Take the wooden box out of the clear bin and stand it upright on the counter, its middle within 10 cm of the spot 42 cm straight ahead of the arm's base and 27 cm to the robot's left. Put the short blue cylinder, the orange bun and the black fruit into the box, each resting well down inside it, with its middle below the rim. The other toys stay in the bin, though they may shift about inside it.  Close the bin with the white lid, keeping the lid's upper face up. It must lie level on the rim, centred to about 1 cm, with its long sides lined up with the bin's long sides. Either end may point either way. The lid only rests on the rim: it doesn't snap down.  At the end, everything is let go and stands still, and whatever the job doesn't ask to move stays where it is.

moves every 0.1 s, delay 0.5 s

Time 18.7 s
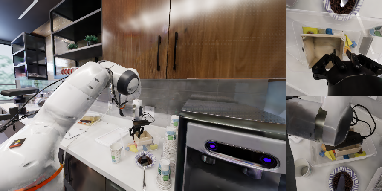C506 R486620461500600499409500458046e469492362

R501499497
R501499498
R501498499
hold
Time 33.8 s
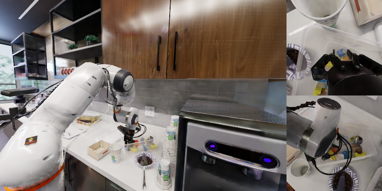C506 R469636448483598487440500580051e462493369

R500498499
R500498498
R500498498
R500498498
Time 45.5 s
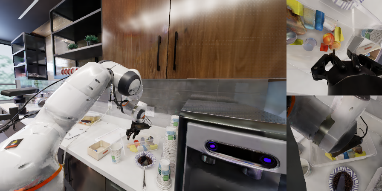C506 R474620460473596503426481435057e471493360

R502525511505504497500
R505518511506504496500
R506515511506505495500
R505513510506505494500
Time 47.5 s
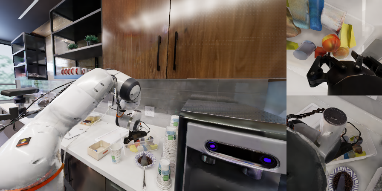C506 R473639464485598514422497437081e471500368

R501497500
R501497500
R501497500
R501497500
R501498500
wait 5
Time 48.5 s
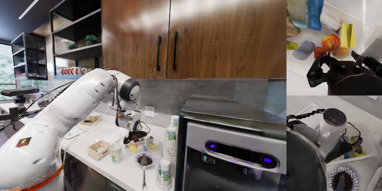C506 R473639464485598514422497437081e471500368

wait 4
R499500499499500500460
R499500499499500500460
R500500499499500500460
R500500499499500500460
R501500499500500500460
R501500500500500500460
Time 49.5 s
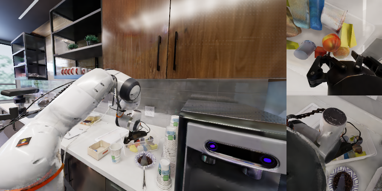C506 R473639464485598514422497437081e471500368

hold
hold
hold
hold
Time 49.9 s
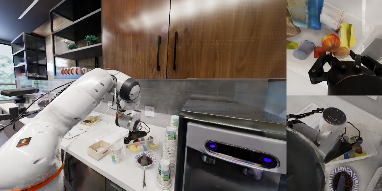C506 R473639464485598513422497437070e471500368

R501488500
R500476500
R500452500
R498431500
R492417497500503501490
R487412492500505501490
R469429483500515501490
R454447476499523500490
R435472468498534499490
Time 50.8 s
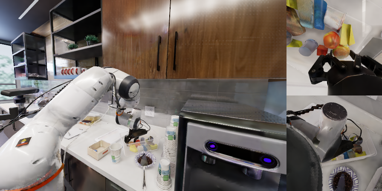C506 R474633465486598513422497437070e469496366

R423488464498542499490
R416496464499547498490
R417499464499547497490
R444497473500535498490
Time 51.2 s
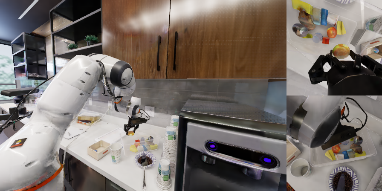C506 R471609466488598514418498444070e460484358

R450496475500534497490
R472496484501524498490
R463499483501529498490
R471500488501521499490
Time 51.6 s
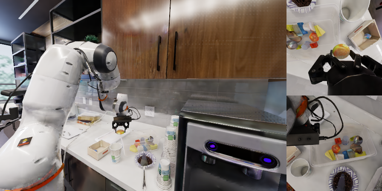C506 R448605457494599512402497481070e444474353

R464510486501523499490
R459519484500525499490
R466538486500521499490
R472554490500515501490
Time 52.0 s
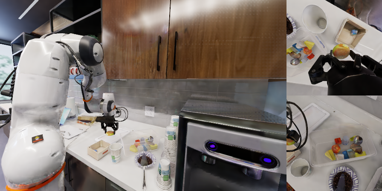C506 R432604450500599510401499515070e432469350

R483562499501508503490
R491565505501504505490
R495560510500501506490
R496551514500500505490
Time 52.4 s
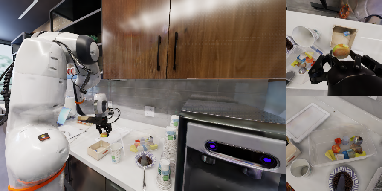C506 R421606445506600508408502540070e428469350

R494541515501499504490
R492534514502499503490
R490524511502499503490
R490516508502499503490
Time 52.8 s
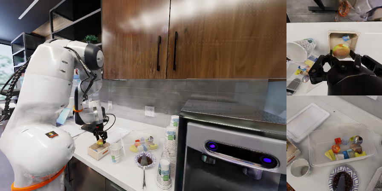C506 R418620442509599508413504550070e430473358

R490509507502499503490
R491506506502499503490
R492506505502499503490
R492506505501499503490
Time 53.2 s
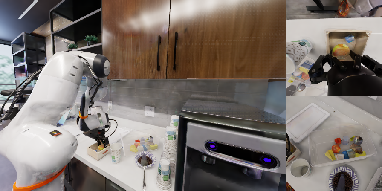C506 R419630444508599507414503550069e434479367

R493507503501499503490
R495506502
R496504502
R499502501
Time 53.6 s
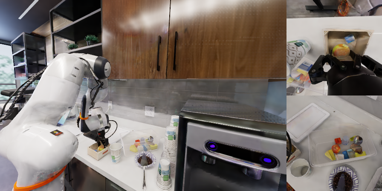C506 R419633445507599507414503550069e434481370

hold
R501498500
R501498500
R501498499
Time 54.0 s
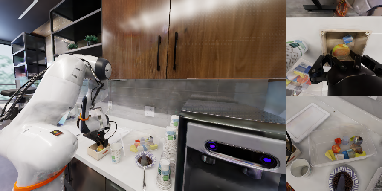C506 R417634445505600508413500550069e434482371

R501498499
R501498499
R501498499
R501498499
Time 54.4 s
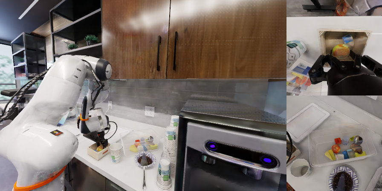C506 R417635446504600508413500550069e434482372

R501498499
R501498499500499500514
R501498499500499500509
R500498499500499500509
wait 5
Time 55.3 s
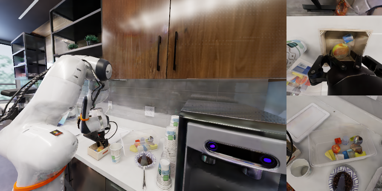C506 R417635446504600508413500549077e434482371

hold
R501500498
R500500498
R500500498
R500489498
R500477498
R501456498
R502438497
R510429497499503499500
R518427497500504499500
R537443500502508500500
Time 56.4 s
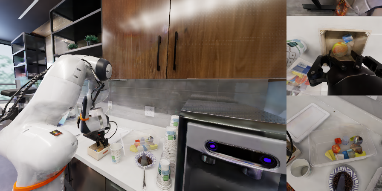C506 R416633446504600509413499548078e434481370

R552460504503511502500
R568480509504514504500
R576494514505516506500
R581501519506517507500
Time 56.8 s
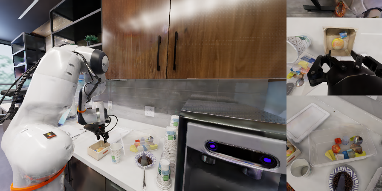C506 R417618448503600509413498549078e433474360

R581503526508518508500
R580505531509518508500
R579507535510518509500
R580509537510517508500
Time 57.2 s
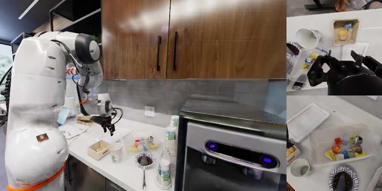C506 R434604448505599513418497557078e430469348

R581510538510517508500
R583510538510517507500
R584510538511517506500
R585511538511517506500
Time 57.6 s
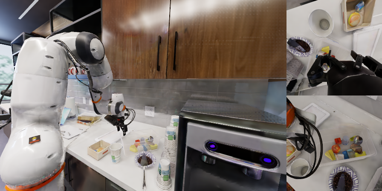C506 R460602451504598519430490570078e437470348

R585513538511517505500
R575523539510515505500
R565532540508513504500
R543538538506509504500
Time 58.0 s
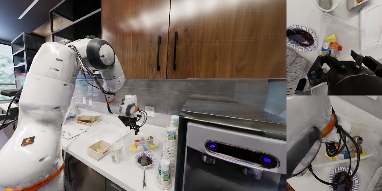C506 R485602456504596527443480580078e447474351

R526540535505506503500
R513532528503504503500
R506522522502503502500
R504513517502502501500
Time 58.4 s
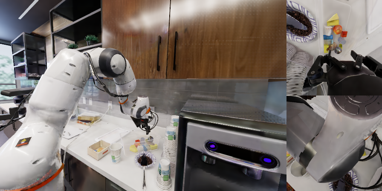C506 R509603462507594534456472585078e458480355

R504508513502502501500
R504508511501503501500
R503509510501502501500
R503509510
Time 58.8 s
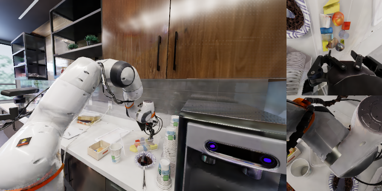C506 R517611468507593537460468586078e465488360

R501508508
R502506506
R502503502
hold
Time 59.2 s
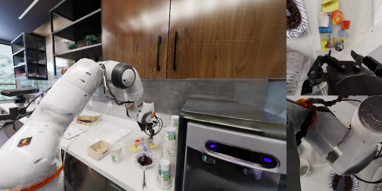C506 R517611469507592538460468586078e466490362

R500498499
R499497498
R498497498
R498497498
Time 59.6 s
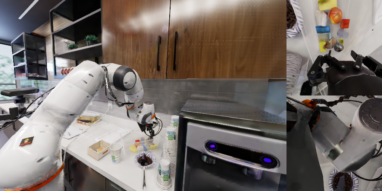C506 R517614472506592538462467586078e467492364

R498497498
R498497498
R498497498
R498497498
R498498498
R498499498
R497500497
R497501497
R498501497
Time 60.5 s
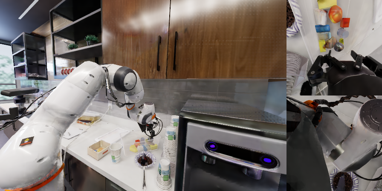C506 R518614472507592538462467586078e467492364

R499500498
hold
hold
hold
